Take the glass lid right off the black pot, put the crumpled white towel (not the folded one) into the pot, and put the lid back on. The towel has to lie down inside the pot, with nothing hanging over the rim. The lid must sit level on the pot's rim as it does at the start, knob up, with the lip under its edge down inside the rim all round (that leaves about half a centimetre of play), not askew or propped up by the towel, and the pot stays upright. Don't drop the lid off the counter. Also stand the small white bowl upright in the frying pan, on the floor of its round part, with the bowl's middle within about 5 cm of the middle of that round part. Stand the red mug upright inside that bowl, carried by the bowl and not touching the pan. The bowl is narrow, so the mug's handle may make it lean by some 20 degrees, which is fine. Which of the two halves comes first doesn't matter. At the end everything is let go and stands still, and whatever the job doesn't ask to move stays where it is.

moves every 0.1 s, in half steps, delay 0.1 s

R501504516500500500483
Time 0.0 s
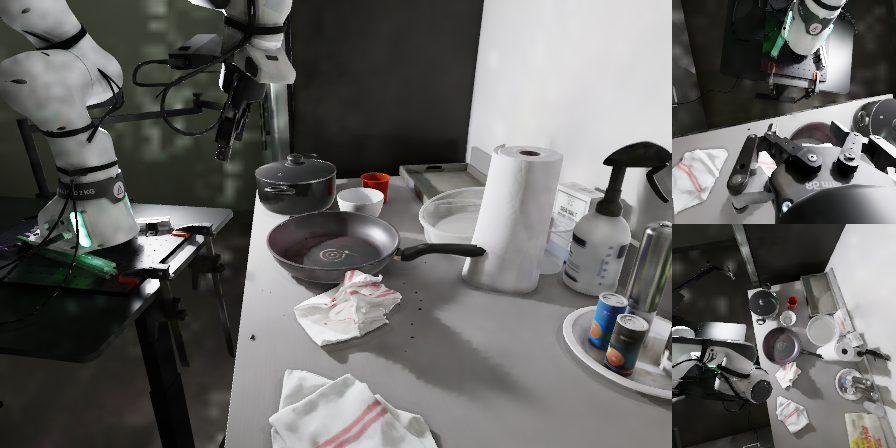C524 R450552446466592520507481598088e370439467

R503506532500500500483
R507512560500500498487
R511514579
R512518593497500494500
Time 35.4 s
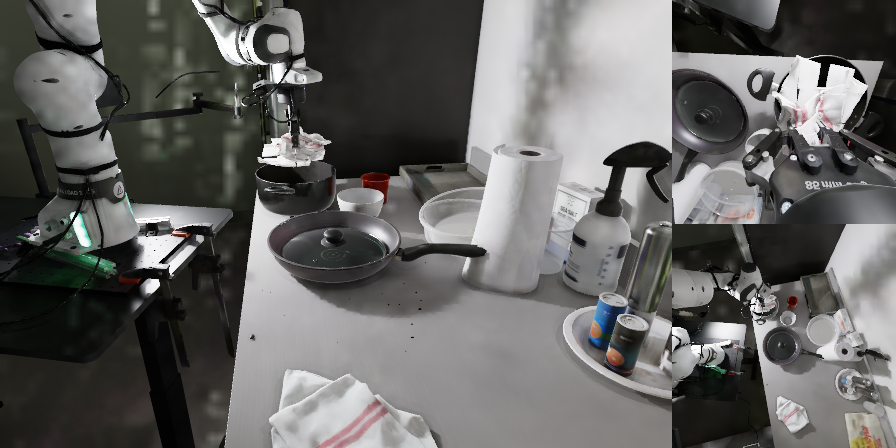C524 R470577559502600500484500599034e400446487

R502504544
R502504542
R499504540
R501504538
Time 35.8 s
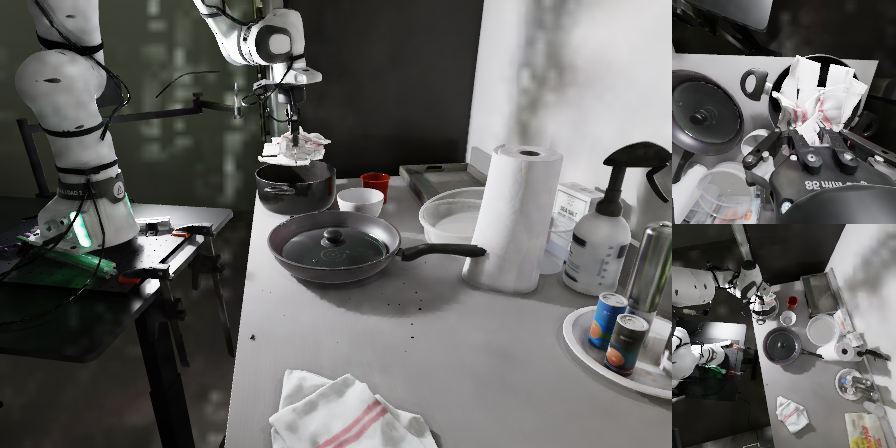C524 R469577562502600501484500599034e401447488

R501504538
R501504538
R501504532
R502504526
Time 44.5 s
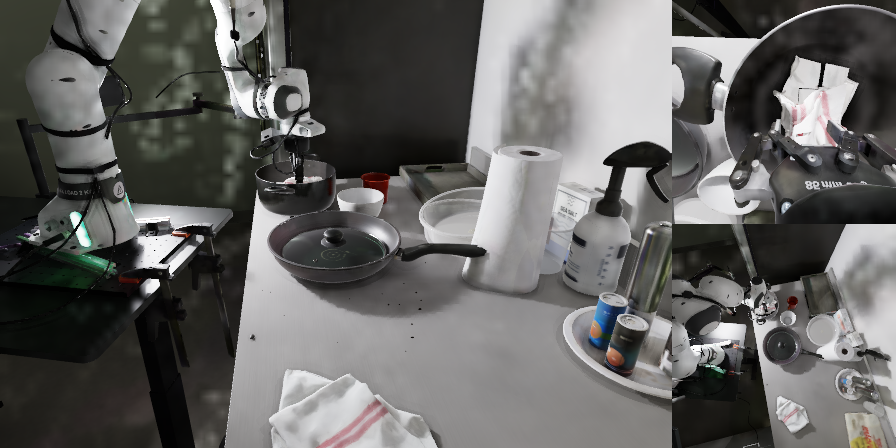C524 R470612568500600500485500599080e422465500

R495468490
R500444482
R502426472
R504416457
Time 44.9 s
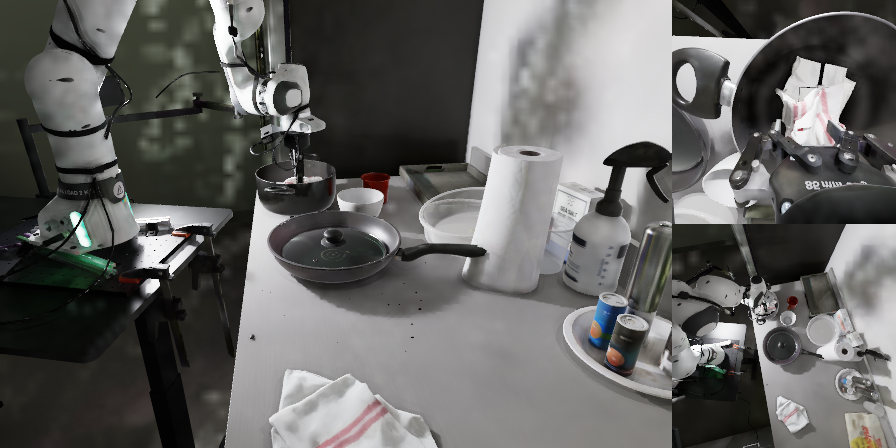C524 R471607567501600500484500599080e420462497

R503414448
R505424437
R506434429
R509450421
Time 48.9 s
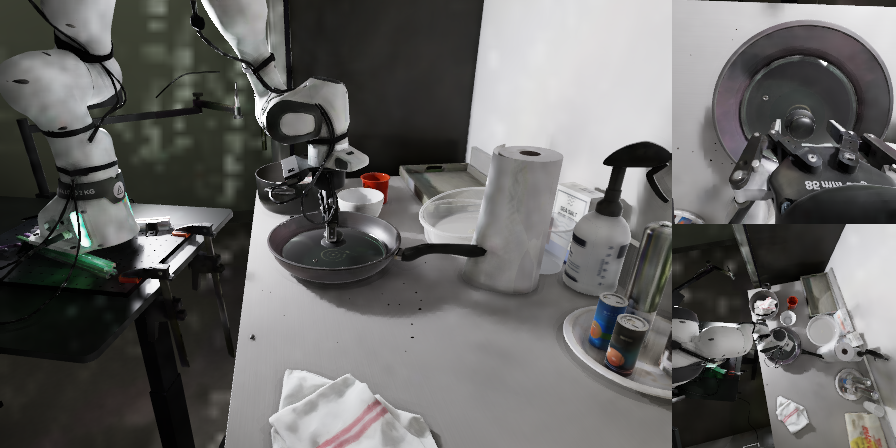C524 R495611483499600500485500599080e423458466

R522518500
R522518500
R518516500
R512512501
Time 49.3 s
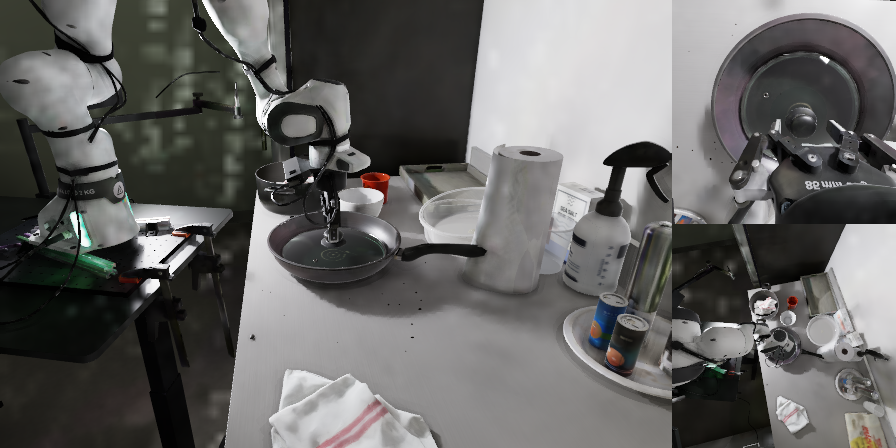C524 R496612483500600500484500599080e424459466

R508508501
hold
hold
R498496500
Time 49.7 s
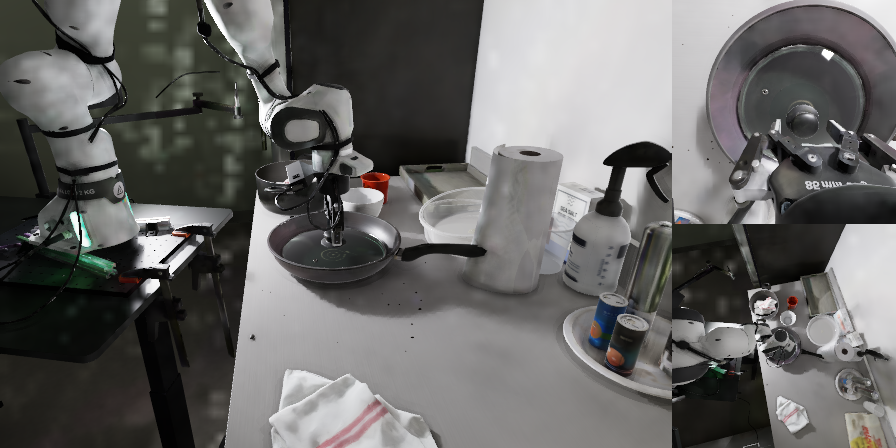C524 R498614483500600500484500599080e425461467

R496494500
R496496498
R496496498
R496496498
R496496500
R496496500
R496496500
R496496500
R496496500
R496496500
R496496500
R496496500
R498496500
hold
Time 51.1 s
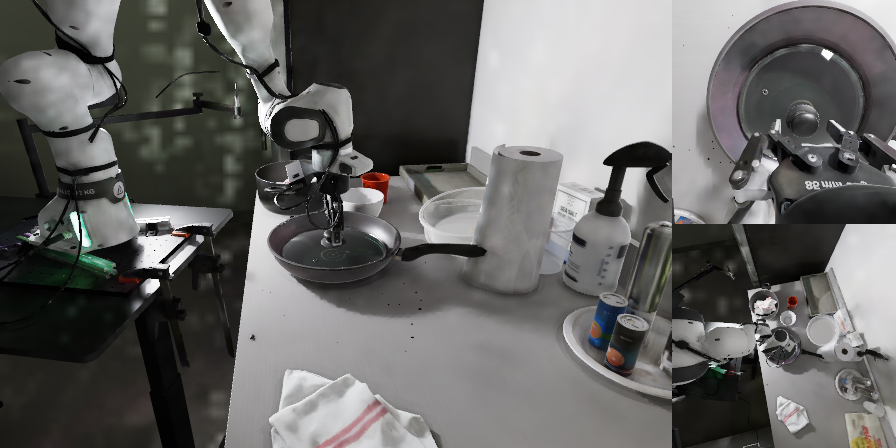C524 R497614483500600500485500599080e425460467

hold
hold
hold
hold
R500502500500500502460
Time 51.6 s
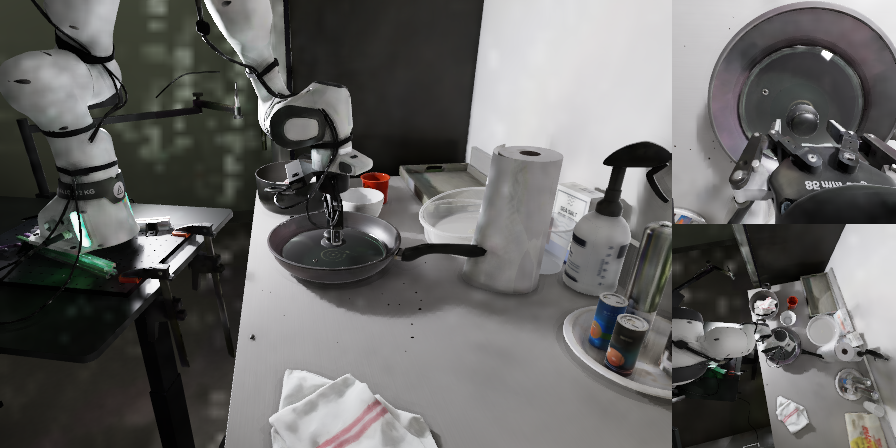C524 R497613483500600500485500599080e425460467

R500502500500500502460
R500502500500500502460
R500502500500500502460
R500502500500500502460
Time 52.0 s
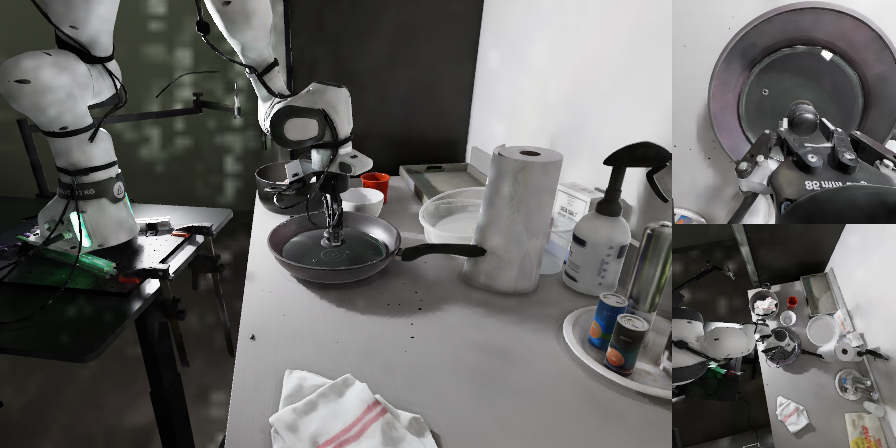C524 R497613483500600500485500599053e425460467

R500502500500500502460
R500502500500500502460
R500502500500500502460
R500502500500500502460
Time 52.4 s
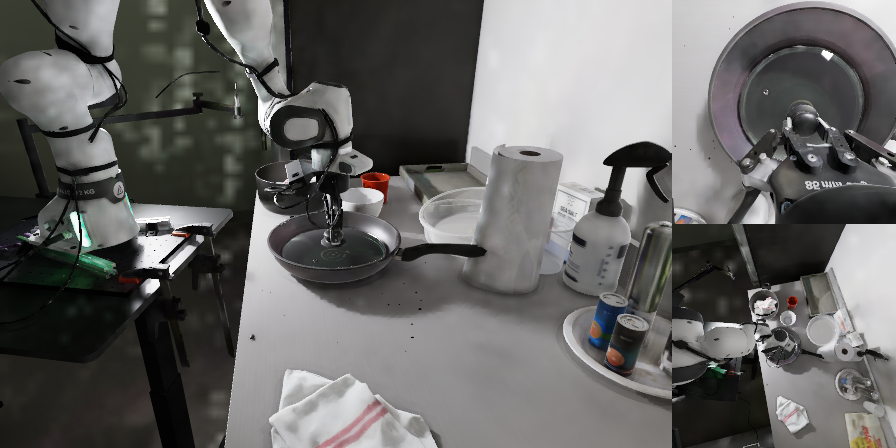C524 R497613483500600500485500599046e425460467

hold
hold
hold
hold
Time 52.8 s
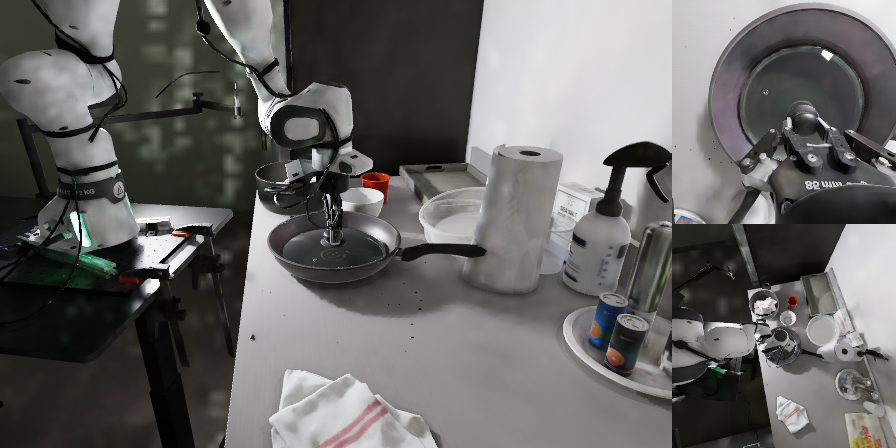C524 R497613483500600500485500599046e425460467

hold
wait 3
R502484502
R502468502
R501442508
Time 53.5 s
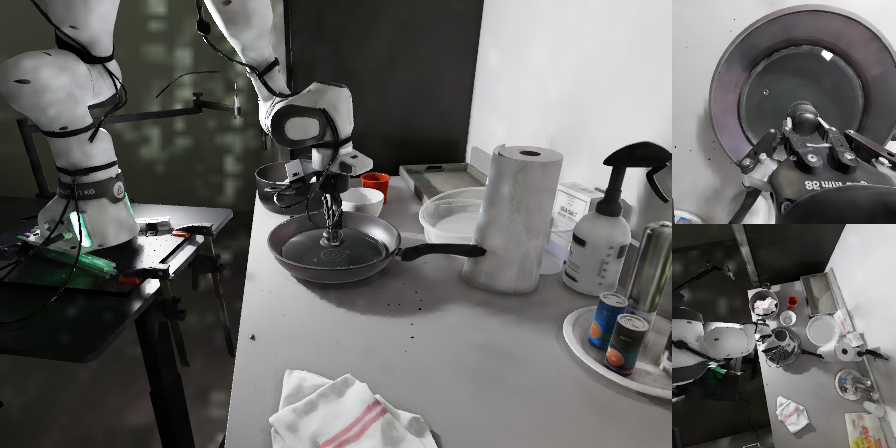C524 R497613483499600500485500599046e424460467

R501414514
R498394524
R495382533
R486384543
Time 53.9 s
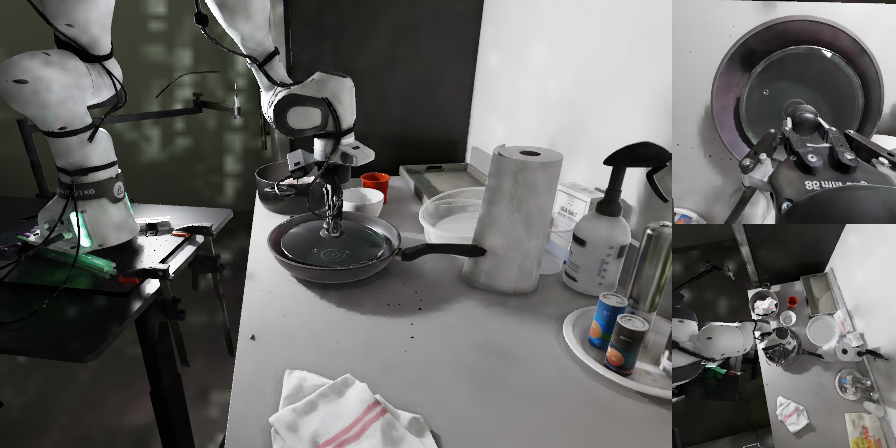C524 R497605487497600501486499599046e420456468

R478392552498498498490
R471406559
R470416567
R468426573
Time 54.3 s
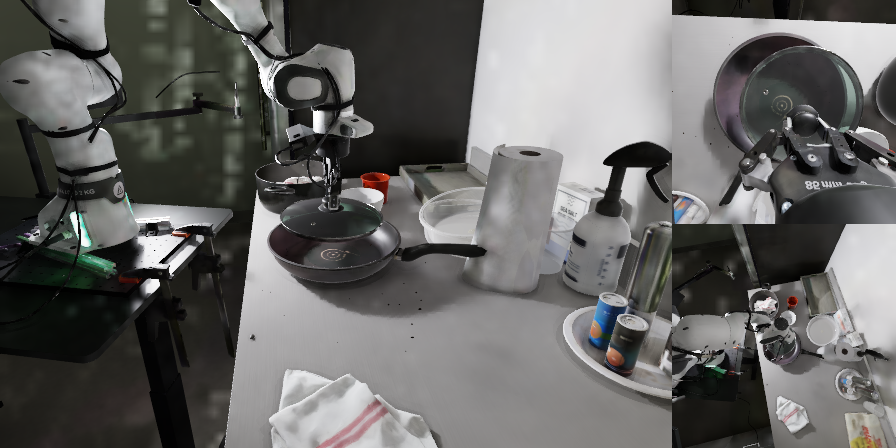C524 R495594496496600500484499599046e413451471

R467434577498502498490
R467440577
R469444579
R471448579500504498490
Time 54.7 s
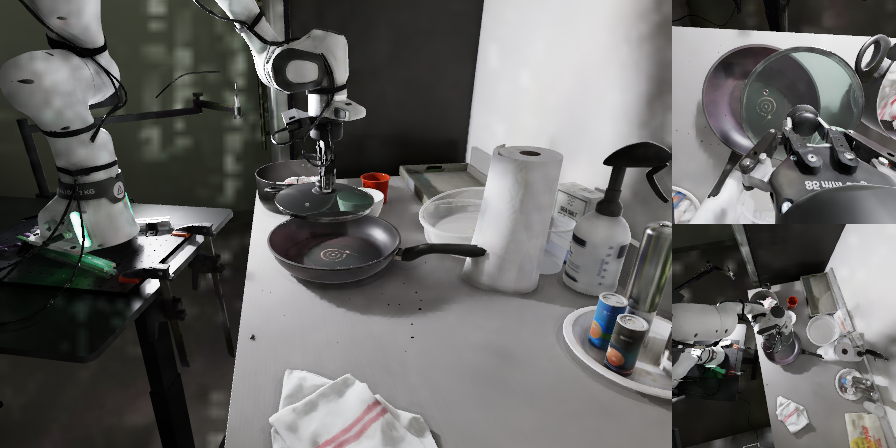C524 R491588509495600500483499599046e409449475

R471450581
R473454581
R475456582498504498490
R475458584
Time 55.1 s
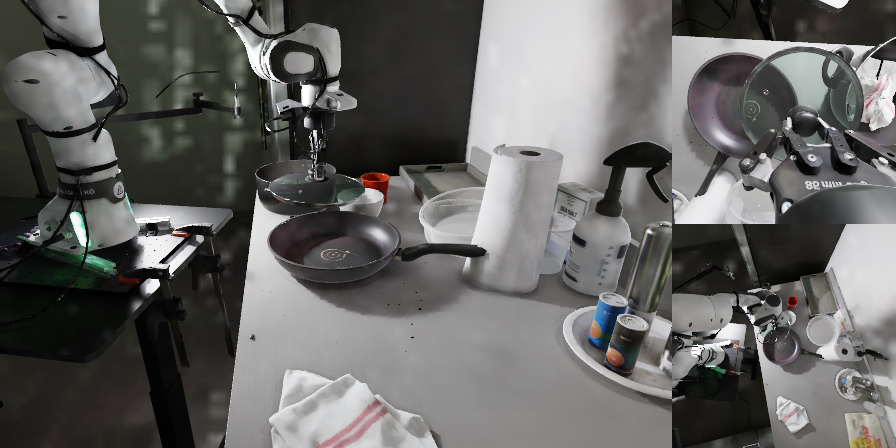C524 R486585522494600499483499599046e407448478

R477460586
R478462588
R478466588500504498490
R478470588
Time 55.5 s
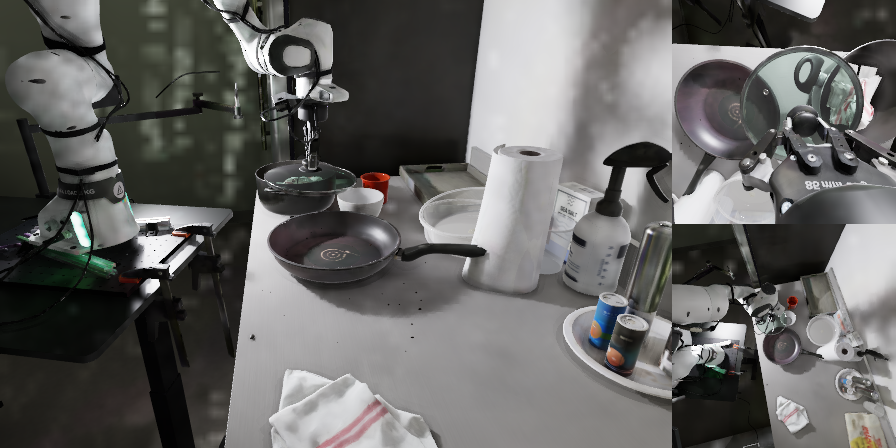C524 R481583533493600499483500599046e406448481

R480474588
R480478590500504500490
R480484592
R480488594
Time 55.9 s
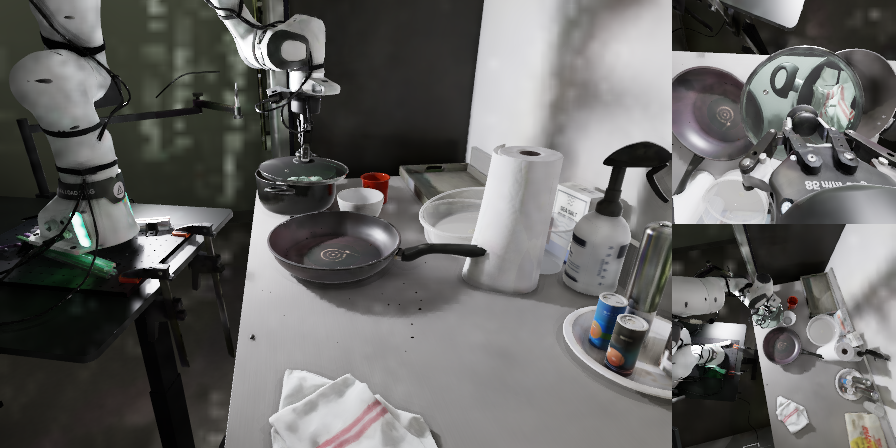C524 R475581547492600498483501599046e406448485

R480490594502504500490
R492490567
R493492561
R497492554
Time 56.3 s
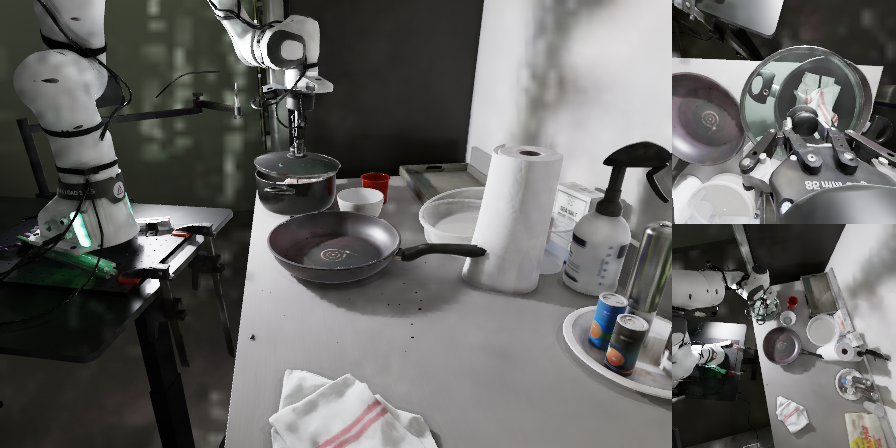C524 R471581559491600499484500599046e407450488

R495492555
R500490542498502498490
R501490538
R505490534
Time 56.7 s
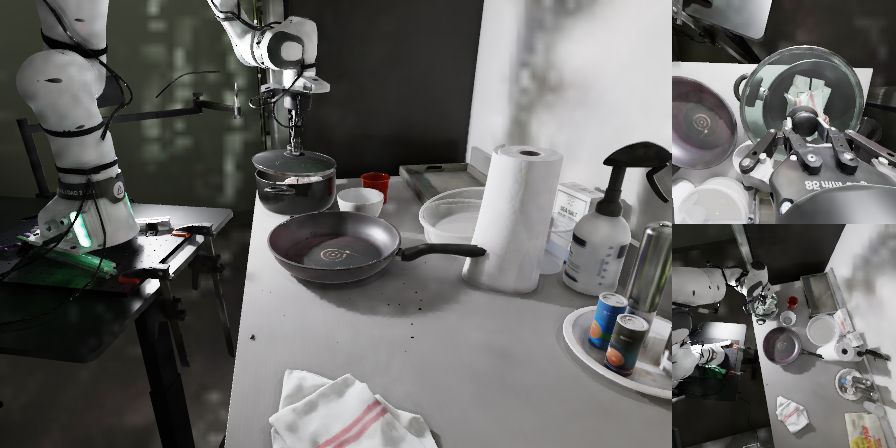C524 R468581565489599499485499599046e409451490

R507492532
R505492530
R504492528
R506492526
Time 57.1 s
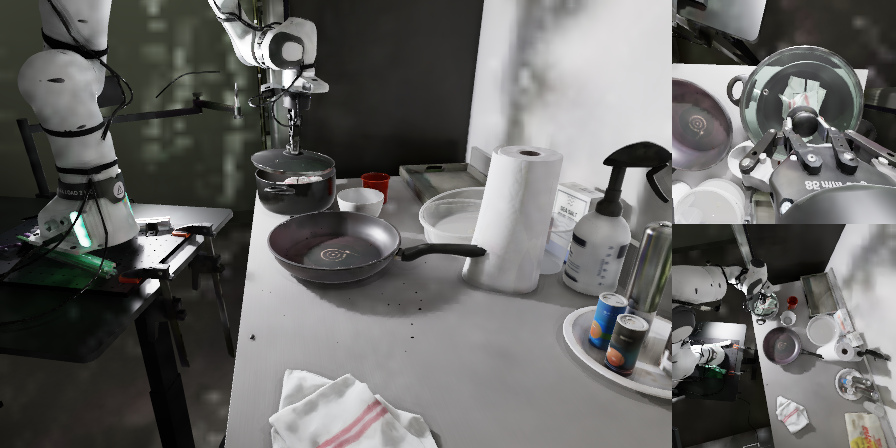C524 R467582569489599499485499599046e410452492

R506490526499500494490
R506490526499500494490
R508490519499500494490
R509488515499502494490
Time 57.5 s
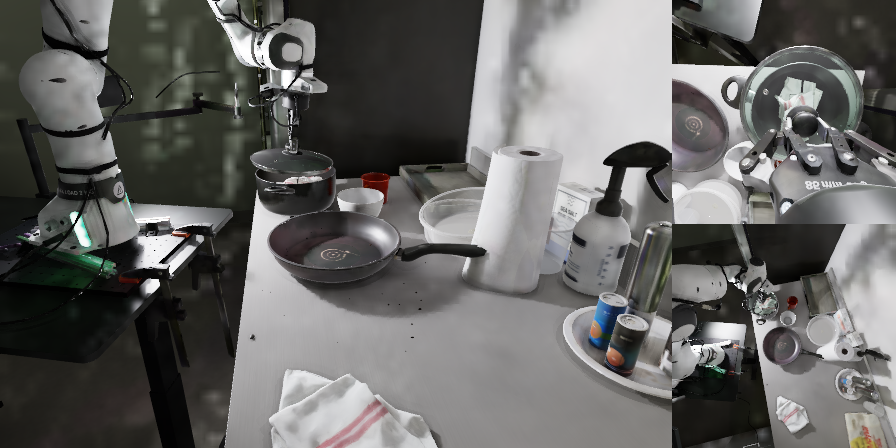C524 R466582571489599499484499599046e410453493

R513488511499502494490
R513488509499502494490
R513488509499500494490
R513488507497500494490
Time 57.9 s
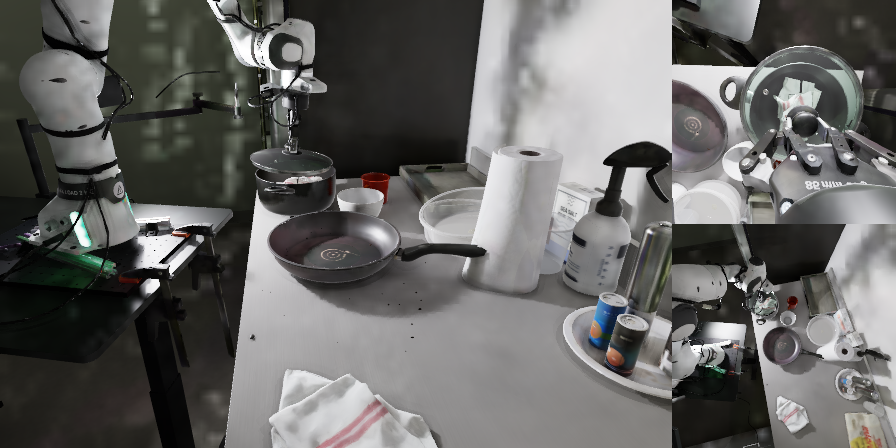C524 R466582571489599499485499599046e410453493

R511490507
R506492503
R504496500
R504500496
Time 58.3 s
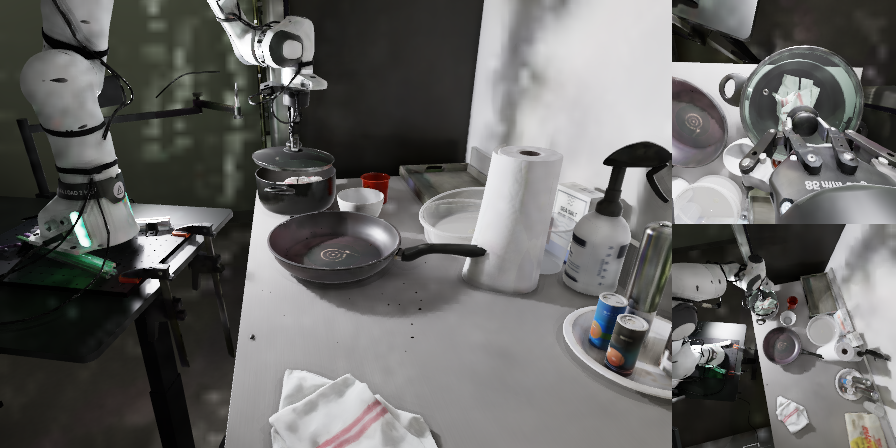C524 R467581573491600499485500599046e410453493

R504502496
R502500496
hold
hold
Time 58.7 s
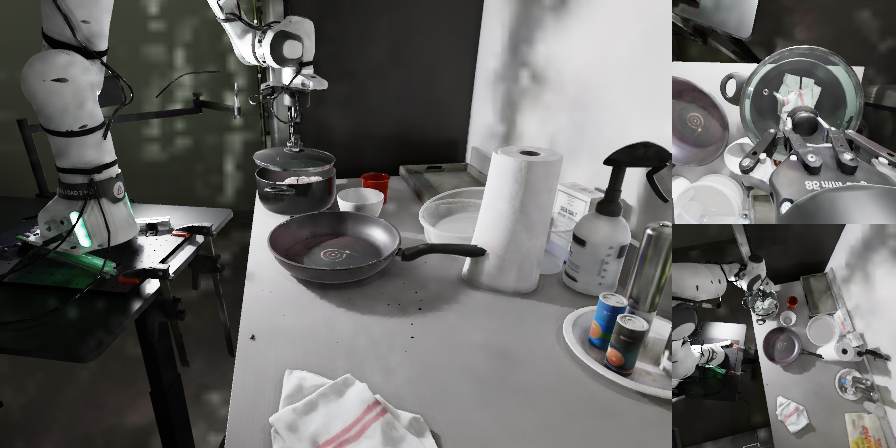C524 R468581572491600498485501599046e410453494

hold
R500510502
R502520502
R502530502
R502538504
R505536506
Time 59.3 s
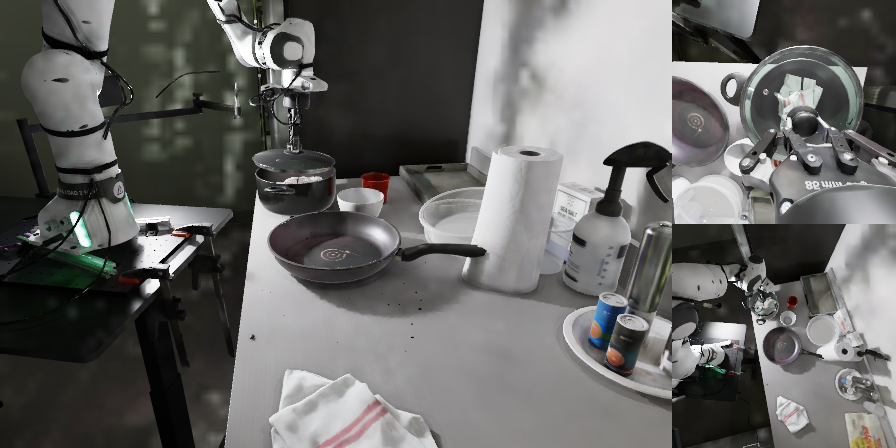C524 R467583571491599496484502599046e411454494

R505532510
R511524513
R515518513
R515514513506502495490
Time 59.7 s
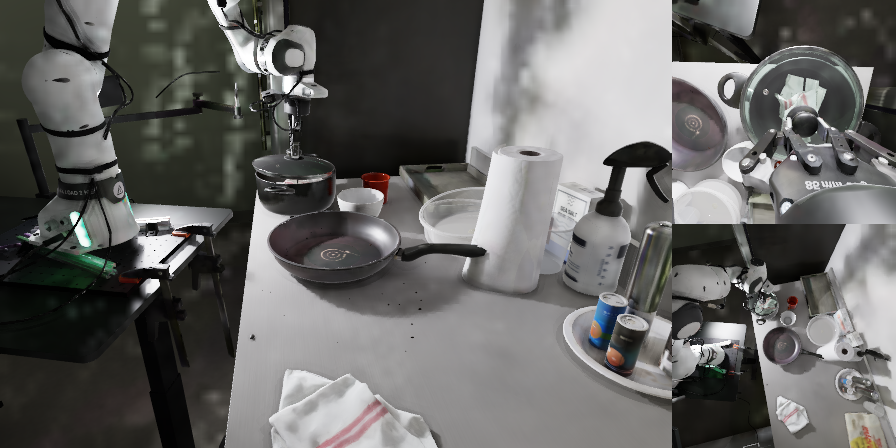C524 R467587571490599496484503599046e413455495

R515514513505502494490
R509518511505500490490
R503522512507500487490
R499520510507500489490
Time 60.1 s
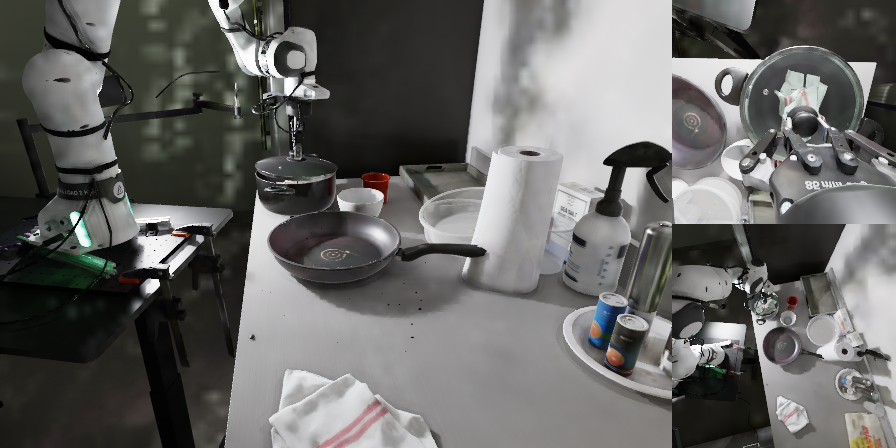C524 R469588572493600496485503599046e414456496

R494522505505500490490
R494522501505500490490
R494522501507500489490
R494518501507500491490
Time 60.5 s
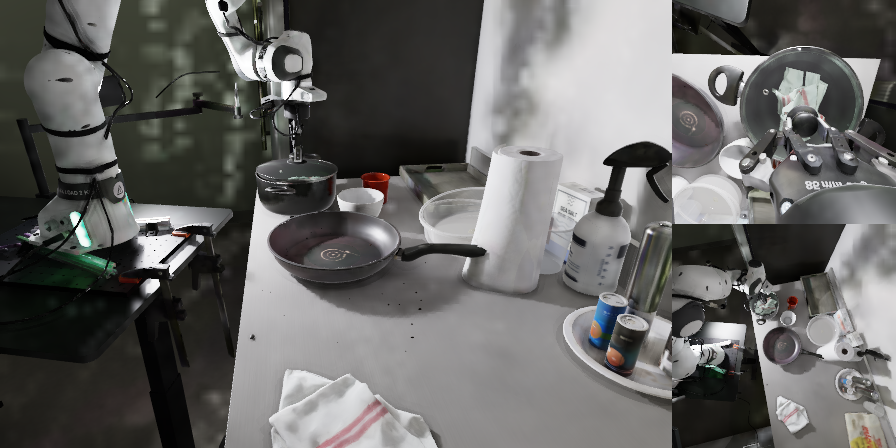C524 R469590573497600497484503599046e414456497

R496514498505500494490
R494510497504502496490
R494510497
R494510497
